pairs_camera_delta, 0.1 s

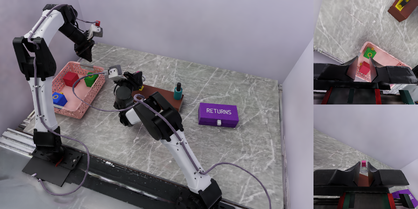R -89 -141 942, 20 -88 42, 80 -10 -59, 24. L -322 -235 1005, 53 43 73, 23 76 -61, 39. Camera 799, -1 -62 -78

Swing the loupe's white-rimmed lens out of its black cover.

R: position x=+0 y=-1 z=-1 rotation rx=+0.0 ry=+0.0 rz=+0.6 grip=-24 | L: rotation rx=+0.1 ry=+0.0 rz=+0.0 grip=+1
